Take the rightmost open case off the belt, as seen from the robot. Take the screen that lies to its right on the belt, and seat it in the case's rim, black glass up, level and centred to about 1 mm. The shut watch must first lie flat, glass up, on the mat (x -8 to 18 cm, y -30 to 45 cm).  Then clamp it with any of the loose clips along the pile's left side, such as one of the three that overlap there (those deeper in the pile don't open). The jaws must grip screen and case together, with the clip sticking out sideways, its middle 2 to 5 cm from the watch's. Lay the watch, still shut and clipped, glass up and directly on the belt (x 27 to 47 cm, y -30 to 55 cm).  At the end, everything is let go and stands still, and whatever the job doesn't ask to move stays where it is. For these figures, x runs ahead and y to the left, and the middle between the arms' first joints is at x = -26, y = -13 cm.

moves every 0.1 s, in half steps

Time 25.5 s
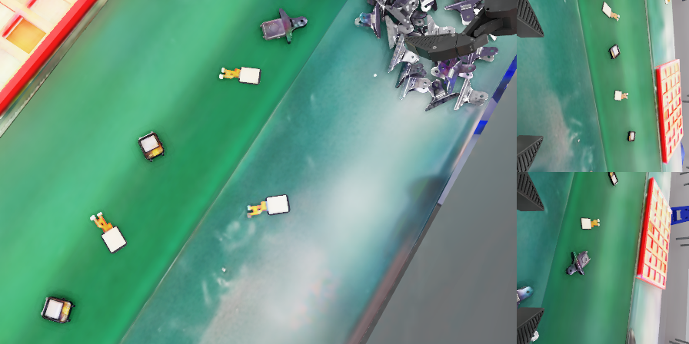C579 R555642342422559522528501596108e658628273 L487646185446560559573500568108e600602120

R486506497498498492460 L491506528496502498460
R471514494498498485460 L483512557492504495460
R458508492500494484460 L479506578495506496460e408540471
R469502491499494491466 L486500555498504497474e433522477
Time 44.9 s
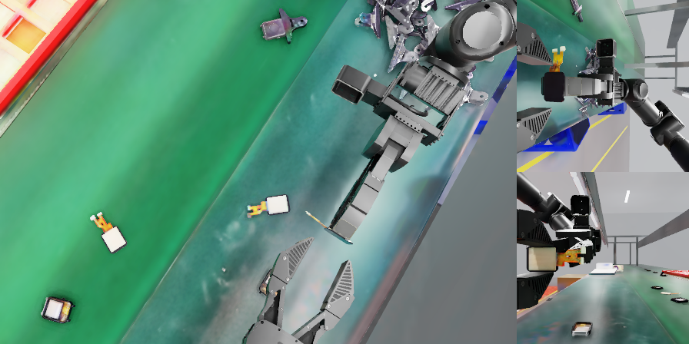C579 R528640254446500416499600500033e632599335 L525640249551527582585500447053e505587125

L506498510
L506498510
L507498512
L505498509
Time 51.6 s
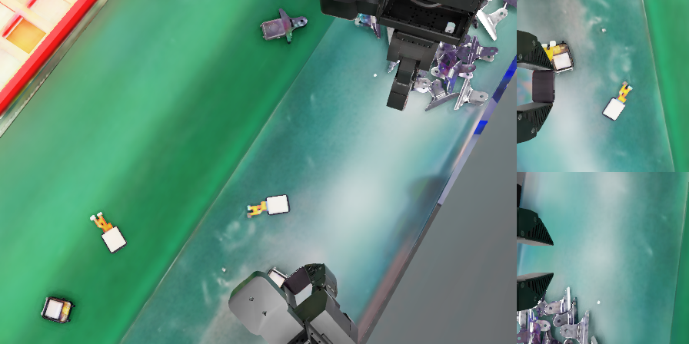C579 R558650310518597486543505590035e619577345 L516656237498596529575482564040e498586133

R522502549532492479500 L486510488475476496500
R522502552533492478500 L488510488475474496500
R521502550533494478500 L491512489474474495500
R520500553533494478500 L488516488476478495500
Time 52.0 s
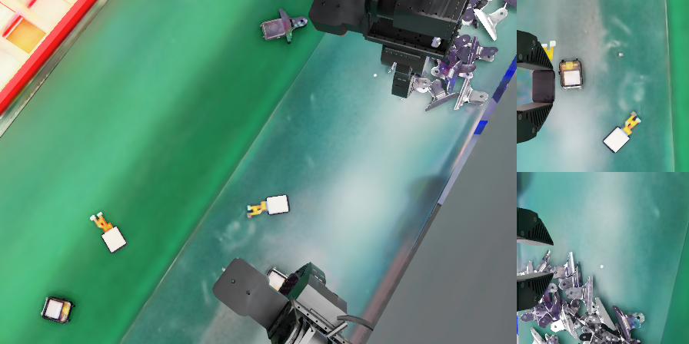C579 R563651321536593512535475590035e608564345 L513659233499600507559495580040e495590141

R521500550532494479500 L487518489484484496500
R512500532521496488500 L491512493490490499500e488484514
R511504526514498492500 L494514494496496500500e488478507
R511506526513498490500e470472488 L494516494
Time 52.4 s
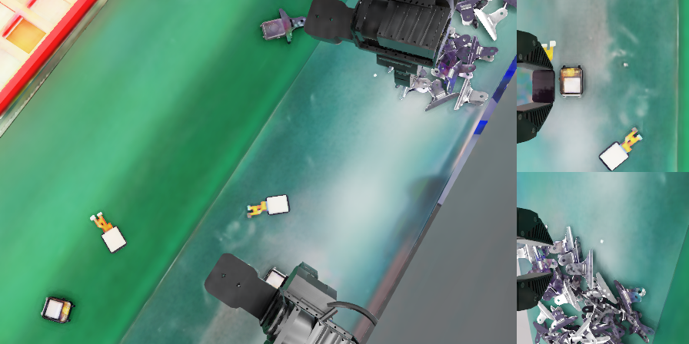C579 R566652327544586525529460587035e600558343 L512662232500600501554499584040e493589144

R510506524513498490500e467470487 L492518491497498499500
R505502520509500495500 L492512495
R505506513 L496508498e493484504
R504508511e489476493 L499506498e490480503
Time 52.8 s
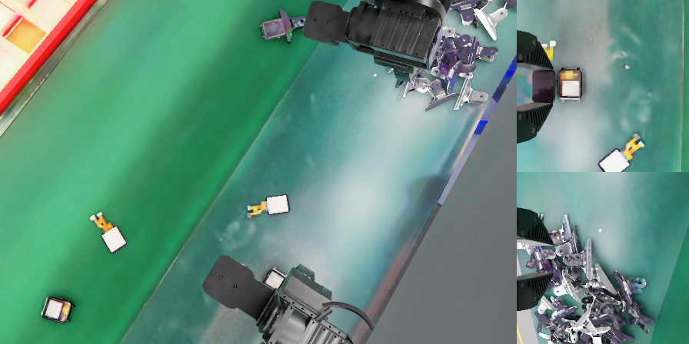C579 R567653330546584529528456585035e596554342 L512665231501600500554500584040e493588144

R505508509e482468490 L493504497
R505502516504498500500 L496504498
R505504513 L496504498
R505508509e485478490 L497504499
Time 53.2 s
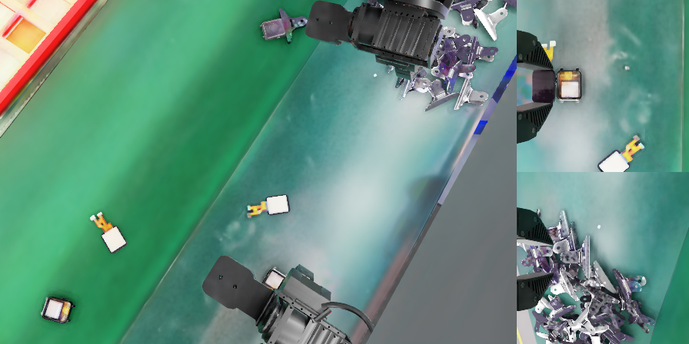C579 R568655331546584529527455585035e594550340 L512665231501600500554500584040e492586145

R503506505e480472486 L497504499e493482504
R502498511 L497504499e493482504
R499498505 L495498499
hold
